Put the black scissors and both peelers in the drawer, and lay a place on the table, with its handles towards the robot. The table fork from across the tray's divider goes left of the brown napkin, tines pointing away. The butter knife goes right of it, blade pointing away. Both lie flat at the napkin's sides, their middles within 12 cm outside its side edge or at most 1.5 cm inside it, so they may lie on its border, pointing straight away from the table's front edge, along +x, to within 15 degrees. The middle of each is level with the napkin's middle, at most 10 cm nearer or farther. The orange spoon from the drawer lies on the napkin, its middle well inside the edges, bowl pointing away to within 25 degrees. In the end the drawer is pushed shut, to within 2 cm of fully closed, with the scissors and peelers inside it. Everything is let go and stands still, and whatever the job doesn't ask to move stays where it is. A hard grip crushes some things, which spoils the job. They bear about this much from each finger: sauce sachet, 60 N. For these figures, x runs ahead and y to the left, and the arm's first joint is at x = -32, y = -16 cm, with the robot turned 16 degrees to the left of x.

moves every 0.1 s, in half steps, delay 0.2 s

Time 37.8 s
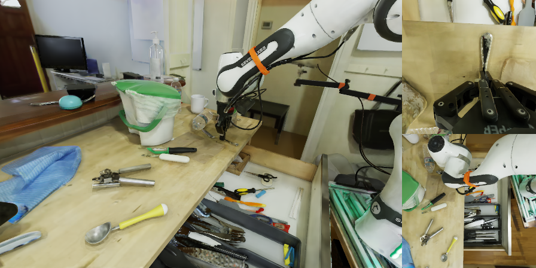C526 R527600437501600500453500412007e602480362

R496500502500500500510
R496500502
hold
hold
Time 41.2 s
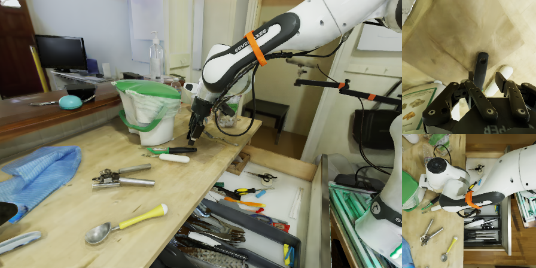C526 R491590410471595493517498401046e602479358

R494498501
R497500498
hold
hold
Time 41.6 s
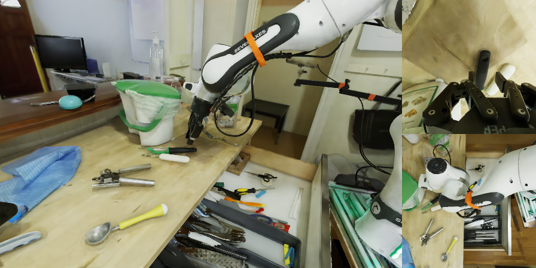C526 R490590410470595495517500401046e602479358

hold
hold
hold
hold
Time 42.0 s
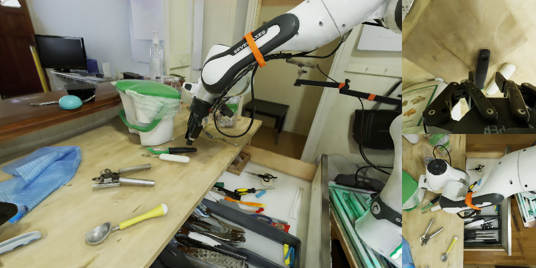C526 R490590410469595495516500401046e602479358

hold
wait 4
R498516496500502500500
R493532493500504500500
R490546493
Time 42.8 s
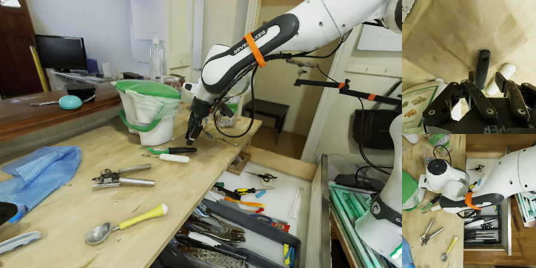C526 R490590410470595495516500401046e601480358

R490554493
R491550496
R491542499
R493526500
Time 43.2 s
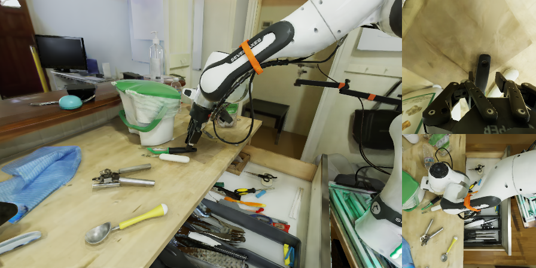C526 R490597409470595496513500401046e599481357

R493512500
R493502500
R493498500
R493498500
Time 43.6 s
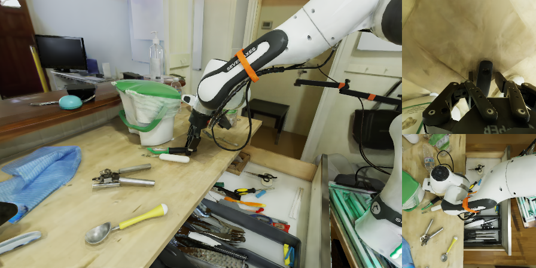C526 R490601409471596497512500401046e597483357

R494498501
R497496501
R500496500
R501496498500500500460
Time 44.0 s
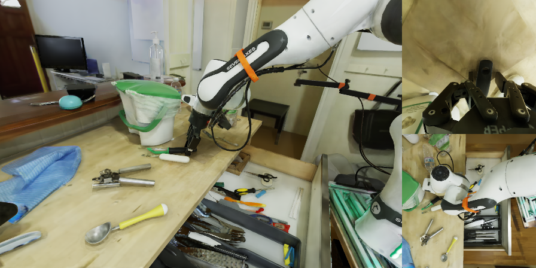C526 R489601409470595496513500401046e597483358

R501496498500500500460
R501496498500500500460
R504498498498500499466
R505500496498500499474
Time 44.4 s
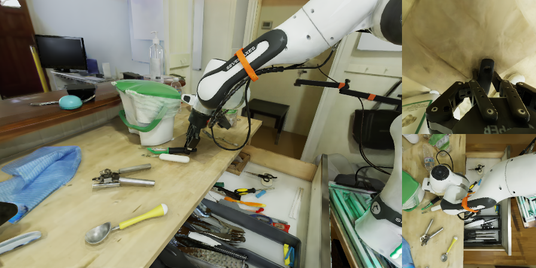C526 R489600409469595496514500401026e597483358

R505500496498500499474
R505500496498500499474
R505500496
R505500496
R505500496
R505500496
R505500496
R505500496
R505500496
R505500496
R504500498
R504500498
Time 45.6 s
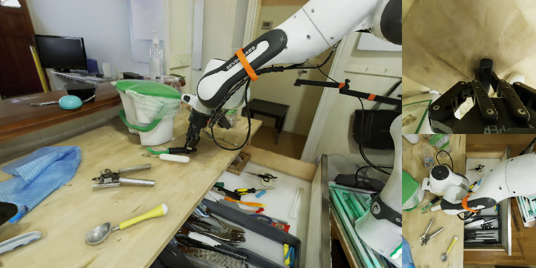C526 R489600409469595496514500401026e597483358

hold
hold
hold
hold
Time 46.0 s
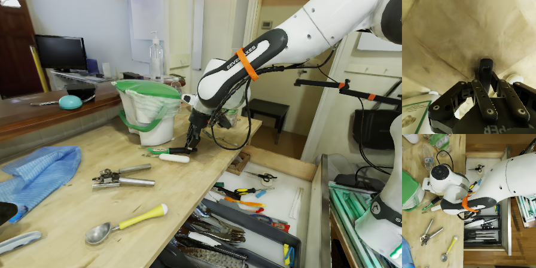C526 R489600409470595495514499401026e598482358

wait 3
R504484501
R511468502
R532440502
R552414506
R592414503503498499490
R622422497503498499490
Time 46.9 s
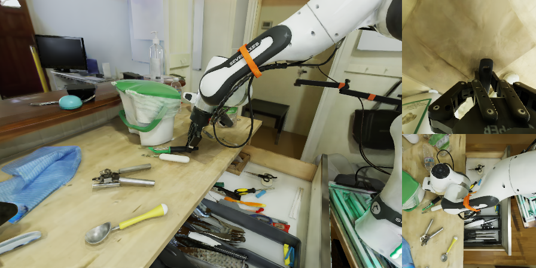C526 R492596409470595494515499401026e602479358

R656448486502494501490
R676466478500490500490
R684478476501482503490
R685480479502476504490
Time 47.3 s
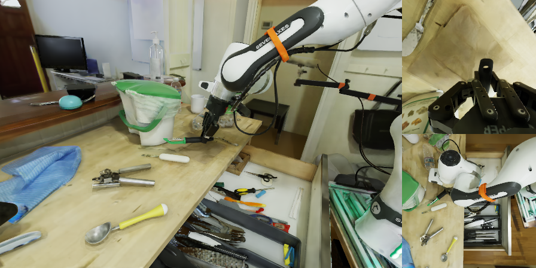C526 R511588409471595493517498402026e619472358

R684480484503472507490
R681480484504468508490
R678494486502466508490
R675508487502466508490
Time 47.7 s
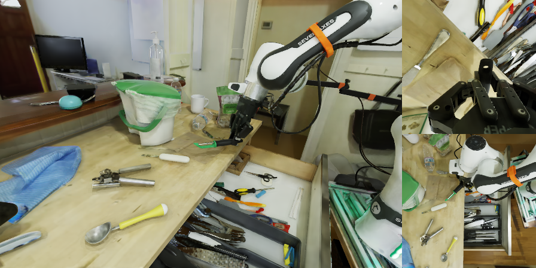C526 R539588406473596489530498405026e641467357

R658542497502468508490
R641570505502472508490
R607602516502476508490
R578626531506480506490
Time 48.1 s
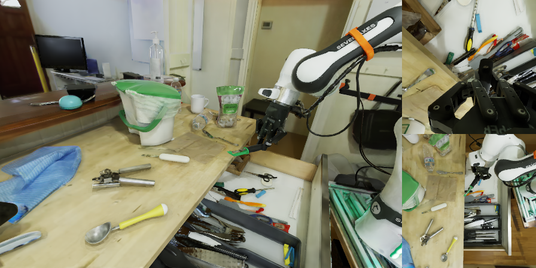C526 R565594404474595483545496411026e659468356

R539624543507486504490
R514622555510492499490
R490604568513500494490
R479588585517504489490
